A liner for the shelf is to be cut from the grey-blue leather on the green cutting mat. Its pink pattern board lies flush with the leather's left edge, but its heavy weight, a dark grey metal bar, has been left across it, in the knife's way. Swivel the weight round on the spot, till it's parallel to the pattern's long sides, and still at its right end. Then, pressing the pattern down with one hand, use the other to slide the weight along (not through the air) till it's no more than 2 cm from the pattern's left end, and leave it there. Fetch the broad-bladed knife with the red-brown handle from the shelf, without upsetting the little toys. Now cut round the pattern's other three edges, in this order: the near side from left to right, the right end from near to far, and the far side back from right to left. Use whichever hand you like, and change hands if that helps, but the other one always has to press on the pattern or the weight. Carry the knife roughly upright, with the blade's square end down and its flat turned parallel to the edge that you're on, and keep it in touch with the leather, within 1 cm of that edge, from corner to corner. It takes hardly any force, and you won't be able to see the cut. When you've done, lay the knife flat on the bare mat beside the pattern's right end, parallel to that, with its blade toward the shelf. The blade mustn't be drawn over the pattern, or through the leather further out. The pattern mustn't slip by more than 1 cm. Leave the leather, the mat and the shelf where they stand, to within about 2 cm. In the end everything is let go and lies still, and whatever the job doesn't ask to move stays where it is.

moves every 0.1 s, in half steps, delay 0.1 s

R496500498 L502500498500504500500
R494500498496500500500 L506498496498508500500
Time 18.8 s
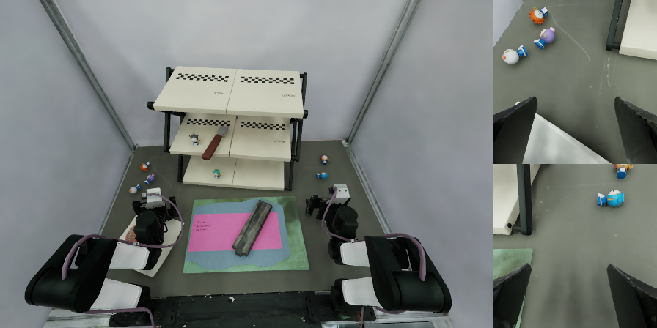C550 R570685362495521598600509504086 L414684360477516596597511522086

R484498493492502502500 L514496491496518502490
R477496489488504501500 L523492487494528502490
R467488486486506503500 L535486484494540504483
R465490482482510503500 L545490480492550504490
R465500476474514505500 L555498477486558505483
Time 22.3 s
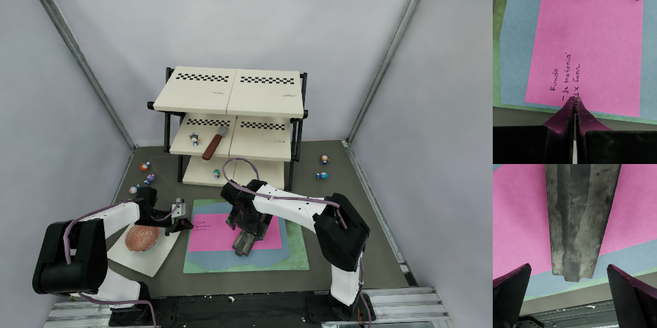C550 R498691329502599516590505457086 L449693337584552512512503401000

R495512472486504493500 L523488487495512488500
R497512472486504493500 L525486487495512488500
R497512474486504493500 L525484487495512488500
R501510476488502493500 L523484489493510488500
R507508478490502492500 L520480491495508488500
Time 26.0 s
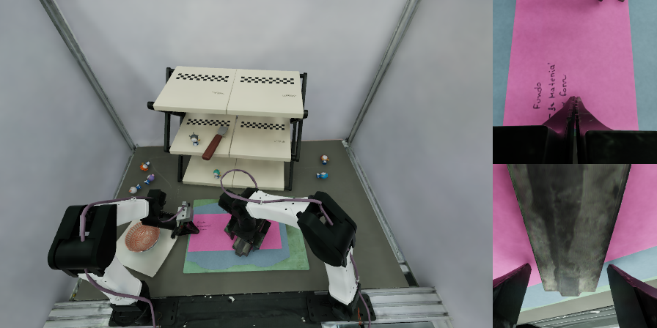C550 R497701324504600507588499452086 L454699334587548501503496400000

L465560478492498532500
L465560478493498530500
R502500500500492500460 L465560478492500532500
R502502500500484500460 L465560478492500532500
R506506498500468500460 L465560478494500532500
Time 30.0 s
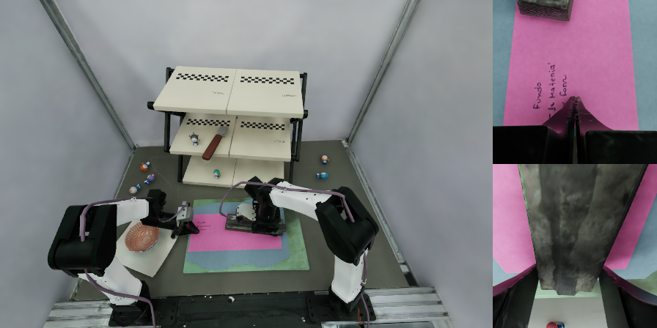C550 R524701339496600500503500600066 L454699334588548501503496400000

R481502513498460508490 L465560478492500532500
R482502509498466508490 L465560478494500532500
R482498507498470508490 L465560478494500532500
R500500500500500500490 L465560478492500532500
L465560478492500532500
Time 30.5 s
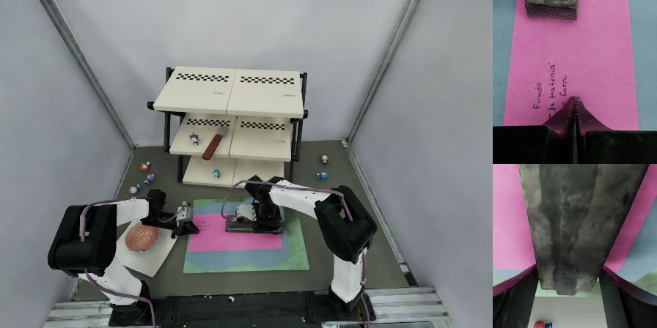C550 R524701340496600499496501600066 L454699334588548501503496400000

L465560478492500532500
L465560478494500532500
L465560478494500532500
L465560478492500532500
L465560478492500532500
L465560478492500532500
L465560478494500532500
L465560478494500532500
L465560478492500532500
L465560478492500532500
R500500500500498500521 L471550481495500526500
R500498500500498500521 L477540485497500520500
R496496500500500508520 L488514497501500512517
R494496502501502516500 L502490508504502504517
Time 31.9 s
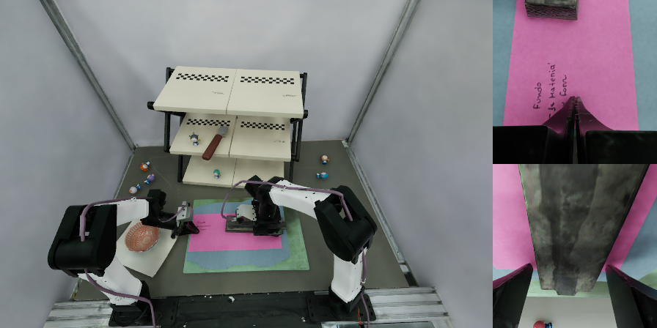C550 R524701340496600499496501600084 L454699334588548501503496400000

R492494502501502518500 L503486512504502502516
R484488505503504530500 L521470529506502502539
R478484507502504542500 L536458538506502500537
R476484507502504542500 L539460532502500500528
R470482509504504548500 L553468527502500500516
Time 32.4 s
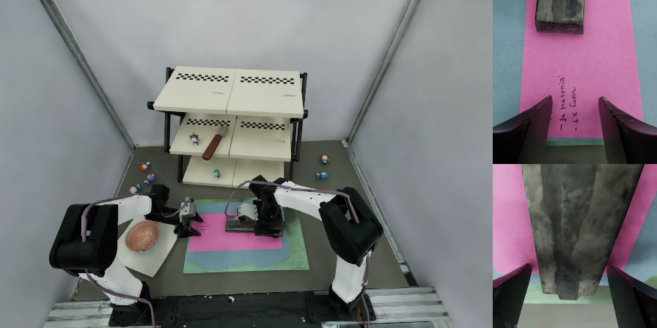C550 R524701340488599499498501600085 L457696337588548500501498400051

R463480510506502550500 L565478521502500502514
R464480508506500546500 L559482519506500502510
R459480510506500550500 L567484523508500502511
R455478510506500552500 L569486531510496502510
R457478510506500550500 L561488531512496505508
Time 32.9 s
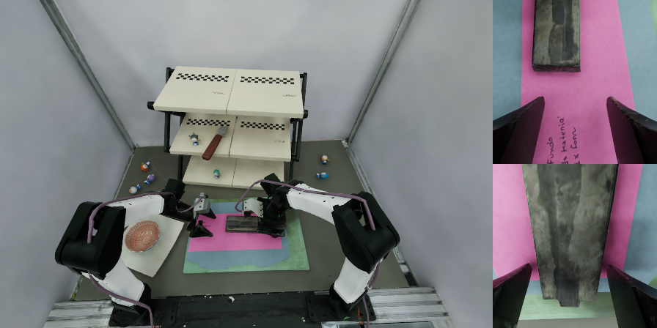C550 R523701340467594501504500600085 L470692337588546493495493400072

R466486504502498540500 L569494531512496505508
R474492501501498530500 L562498535512494505508
R480496497501498522500 L550502536512494505506
R493506488497498512500 L542514536510492504500
R501514482494498506500 L532520536510490504500
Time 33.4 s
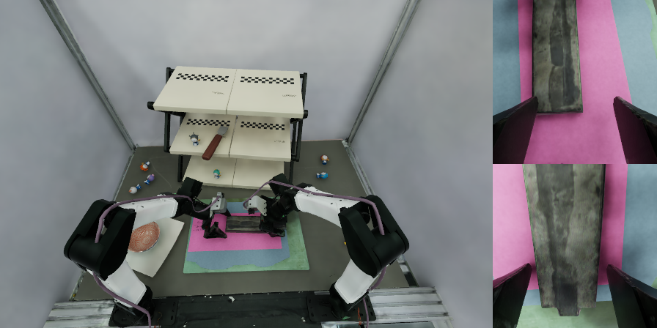C550 R521700341454589503507500600085 L483691337588546489491494401083

R503516480492498502500 L524520535512490505500
R509524476490500500500 L521520531512490505500
R513528473488500495500 L513522529510490504500
R517532471486500495500 L509526524508490506500
R520536467484500491500 L507528520506492506500
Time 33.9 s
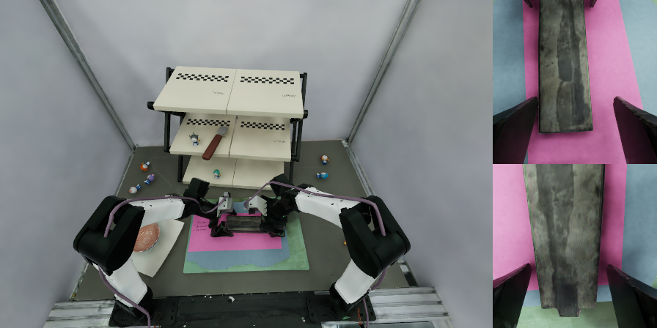C550 R521700341453588503507500600085 L489694339588546490491496400084

R522536467484500491500 L505522520508492506500
R526540463482500489500 L503518518508492504500
R528544461483500487500 L503516518508492504500
R530548459481502487500 L503516516508492504500
R530546459481502487500 L501516516508492504500
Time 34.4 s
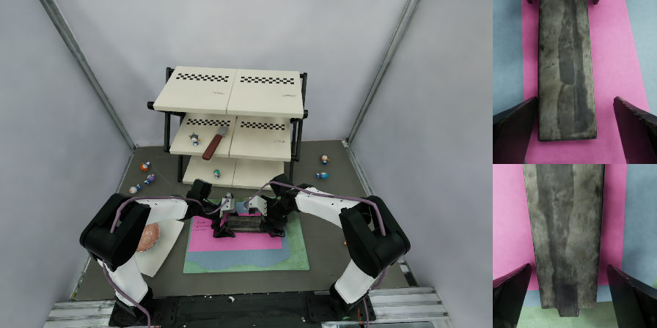C550 R521700341453588503507500600085 L490696339588547490492495400084

R530546461481502487500 L497512516510492504500
R528544463483500487500 L495512516510492504500
R528544463483502487500 L493512516508492504500
R530544463483502487500 L493512514508494504500
R528544463483502487500 L493510512506494504500
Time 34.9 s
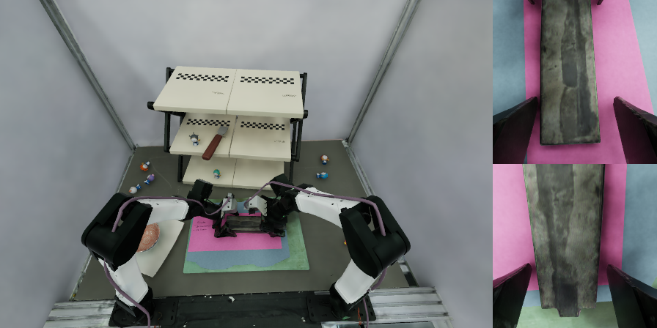C550 R521700341453588503507500600085 L491697340588547492493497400084

R528544463483502487500 L496508508504496502500
R528544463483502487500 L496504506
R528544463483502487500 L498502504
R528544463483500487500
R528544463483502487500
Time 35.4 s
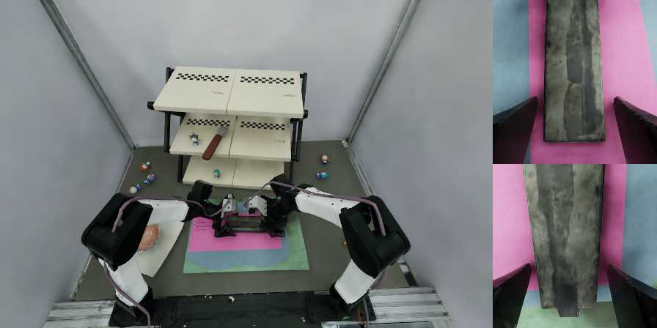C550 R521700341452588503507500600085 L490698341587548495495499400084

R528544463483502487500
R528544463483502487500
R528542463483502487500
R528544463483500487500 L500500498500500500460
R528544463483502487500 L500498498500500500460
R528544463483502487500 L500498498500500500460
R528544463483500487500 L500498498498500500460
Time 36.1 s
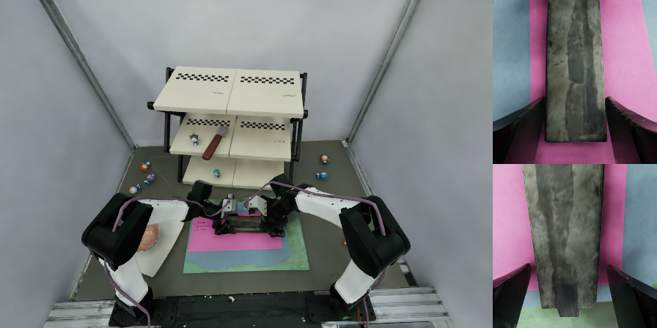C550 R521700341452588503507500600085 L490698342587549495495499400065

R528544463483502487500 L500498498498500500460
R528544463483502487500 L500498498498500500460
R528544463483502487500 L494500500
R528544463483502487500 L488500503
R528544463483502487500 L472498505
R528544463483500487500 L456498506
R528544463483502487500 L436498503498500500490
R528544463483502487500 L422500498498496502490
